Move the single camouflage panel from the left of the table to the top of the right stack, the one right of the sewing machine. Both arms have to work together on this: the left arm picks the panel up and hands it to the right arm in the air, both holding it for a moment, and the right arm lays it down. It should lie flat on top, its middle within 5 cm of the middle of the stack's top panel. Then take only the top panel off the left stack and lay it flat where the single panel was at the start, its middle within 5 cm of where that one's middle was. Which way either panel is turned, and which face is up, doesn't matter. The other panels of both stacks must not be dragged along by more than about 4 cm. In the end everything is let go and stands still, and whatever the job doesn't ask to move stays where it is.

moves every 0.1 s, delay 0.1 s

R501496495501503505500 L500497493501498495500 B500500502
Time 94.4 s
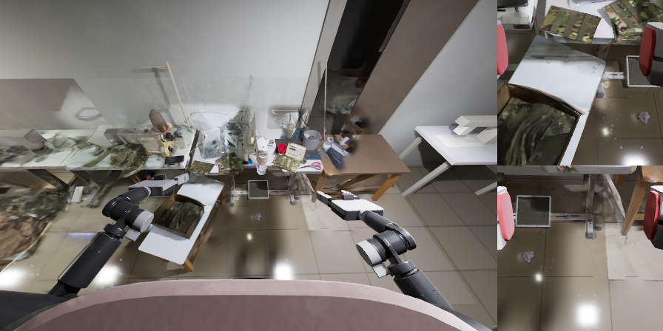C550 R606690360503569572600498498105e607624224 L400687386502567575600499499105e393623247 E500550

R499493490502504509500 L497491487502495491500
R501491486502506513500e518494480 L496490480502493488500
R501488484503508515500e520492476 L496489476503492485500
R502487481503508516500 L495488472503491483500
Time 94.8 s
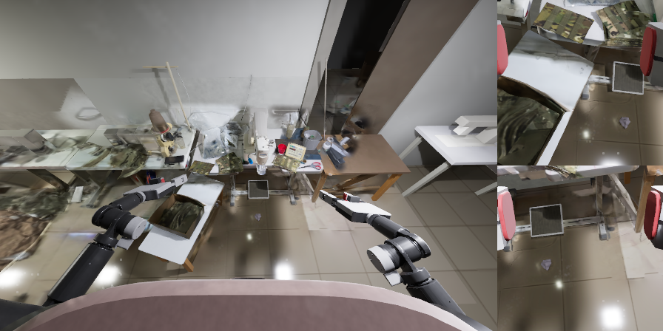C550 R607686356499566575599513490106e610623218 L400684379506564576599484506106e393624239 E500550

R502488480503509517500 L495488471502491483500
R503486480503509518500 L495488471503490482500
R503487480503509518500 L495488472503490483500
R503486481503510518500 L495488470503491482500
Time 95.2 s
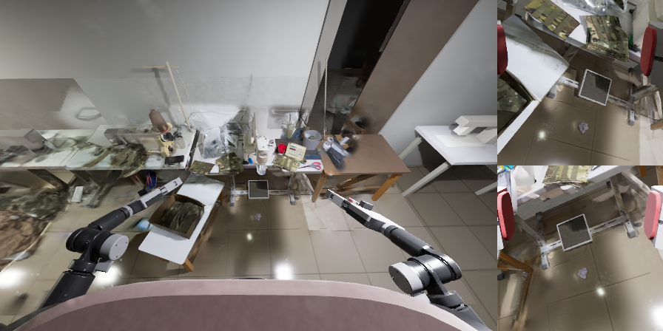C550 R609679348492561579589540478106e613619206 L399680366512560579589459518106e393624223 E500550

R503488480503510518500 L495487470503491482500
R503487480503509517500 L494489470502491483500
R503488480503509517500 L494488471502491483500
R503487480503510518500 L495488470503490483500
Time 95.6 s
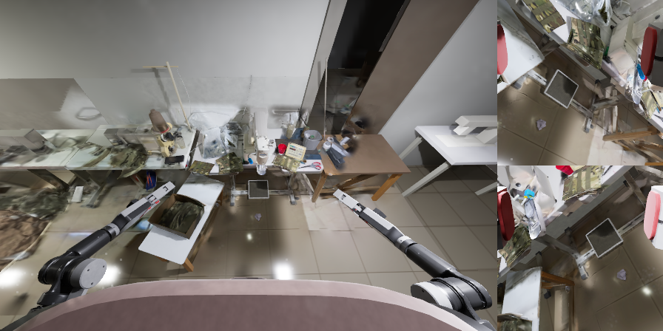C550 R611673341489554584571563469106e612613194 L398675353516553583571435528106e394620207 E500550

R503488479503510518500e505479474 L496488470503490483500
R503487480503509518500e507477475 L496489470502491482500e492477464
R502489479503508517500 L495488470503491482500e487475465
R503488480503510518500 L496488470503491483500
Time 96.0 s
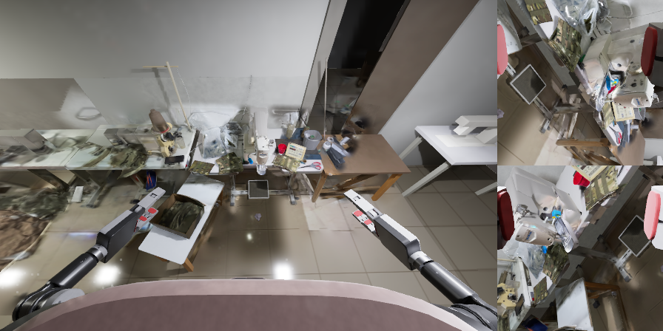C550 R613666333488545588546581465106e613605184 L397671340517545587546418534106e393611192 E500550

R503488479502510518500 L496489470502491483500
R502488480503509517500 L497489471502491483500
R502490481503508516500 L498491472502492484500
R502492484502507514500 L498492477502494487500
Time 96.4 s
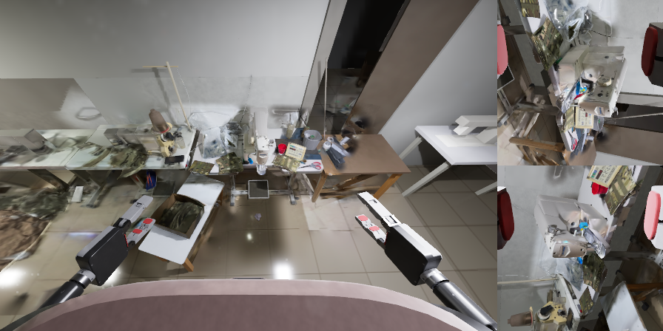C550 R615659326491537593518592465106e613596176 L395666327515538591519408535106e387600180 E500550

R501494487501506511500 L499493481502495489500
R500497492500503506500 L500495491501497494500e496491495
R499501496 Le507500498
R498501498 L498497502
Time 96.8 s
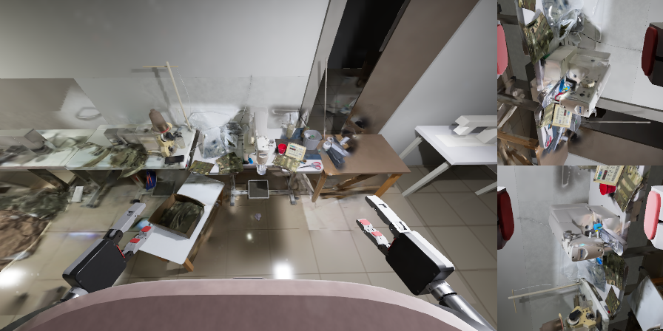C550 R616657321492534594503594466106e613592173 L395665319514536592504407536106e381592175 E500550

R498501499 L498497503
R498502499 L499497503
R498502499 L499497502
L499498501
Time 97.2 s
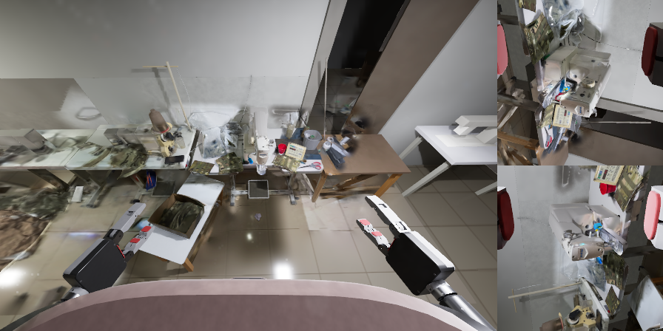C550 R616657321492534594503594466106e613591173 L395665320514536592504407536106e382592175 E500550

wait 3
B505500500
B510501500
B515501500
B518502500
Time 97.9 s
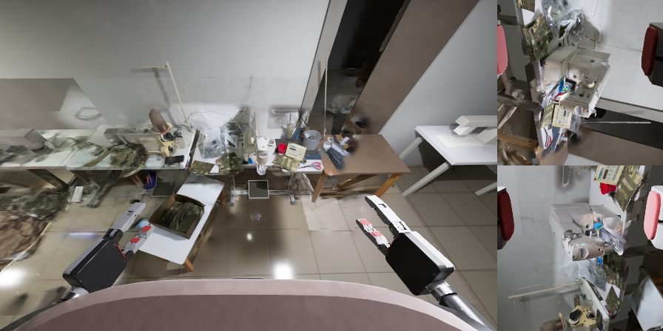C550 R616657321492534594503594466106e613591173 L395665320514535592504407535106e382592175 E500550

B519502500
B519503500
B519503500
B519503500
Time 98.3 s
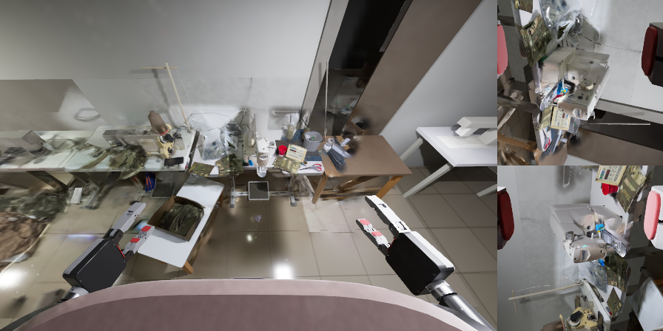C550 R617655322491534593503594466106e616590174 L396663317512535593504407535106e385590173 E500550

B519503500
B519503500
B519503500
B519503500
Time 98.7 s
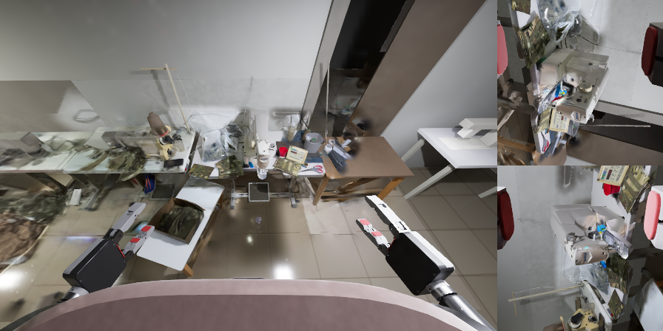C550 R614655321492534594503594466106e612589172 L393663319514535592504407535106e380590174 E500550

B519503500
B519503500
B519503500
B519503500
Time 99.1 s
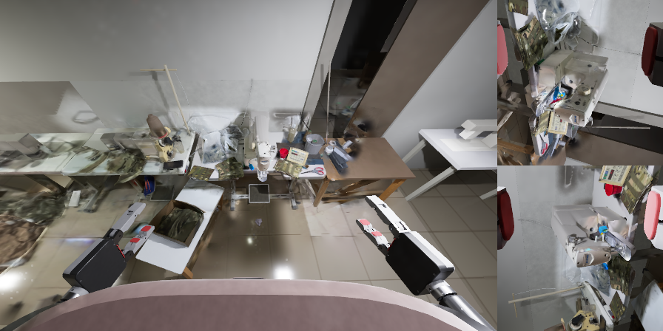C551 R612654321492534594503594466106e610589172 L392662319514535593504407535106e379590174 E500550

B519503500
B519503500
B519503500
B519503500
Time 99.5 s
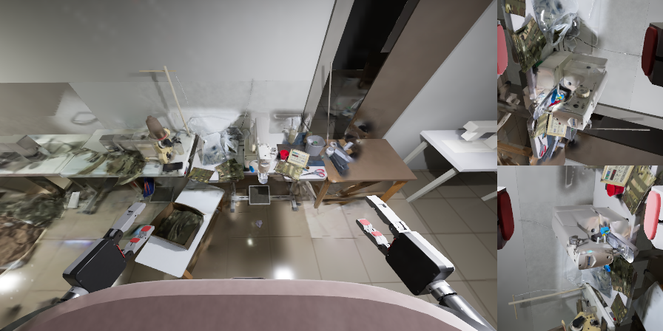C550 R616655323491534593503594466106e616590174 L395663318512535593504406535106e384591173 E500550

B519503500
B519503500
B519503500
B519503500
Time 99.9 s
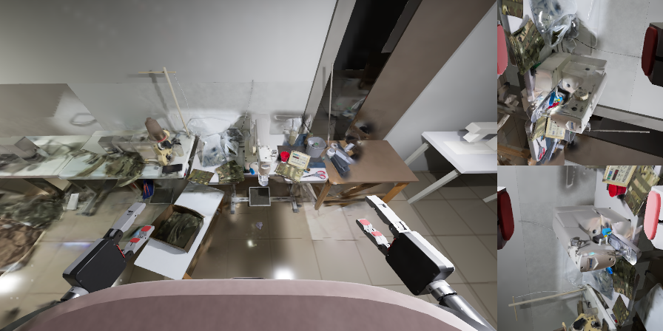C550 R616657323491534593503594466106e616592175 L395665318513535593504406535106e384593174 E500550

B518503500
B518503500
B518503500
B519502500
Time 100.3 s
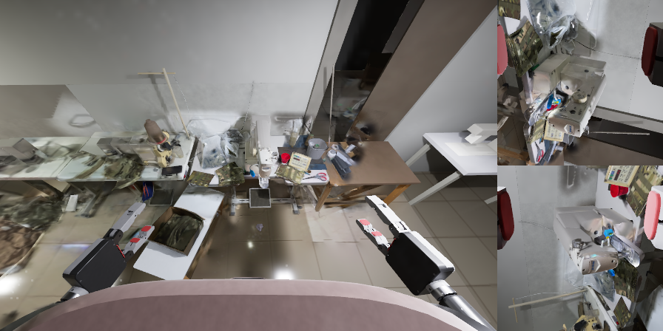C550 R615655322491534594503594466106e614590173 L394663318513535593504406535106e382591174 E500550

B519502500
B519503500
B519503500
B519503500
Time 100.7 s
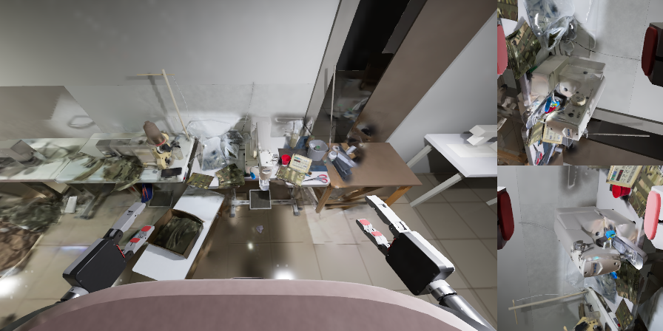C550 R615655320492534594503594466106e613590171 L395663319514535592505406535106e381591174 E500550

B519503500
B519503500
B519503500
B519503500
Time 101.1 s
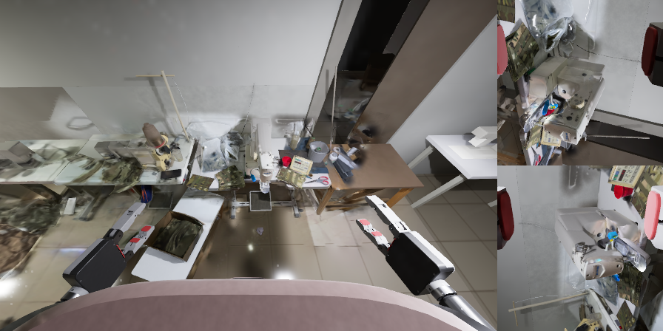C551 R614657320492534594503594466106e611592172 L393665319514535592505406535106e380593175 E500550

B519503500
B519503500
B519503500
B519503500
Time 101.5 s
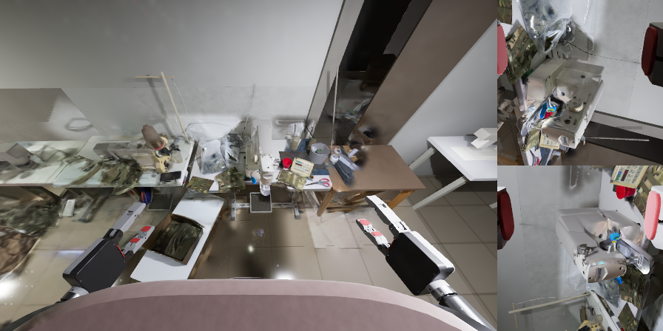C551 R618659320493534594503594466106e614593172 L397667320514535592505406535106e383594175 E500550

B519503500
B519503500
B519503500
B519503500
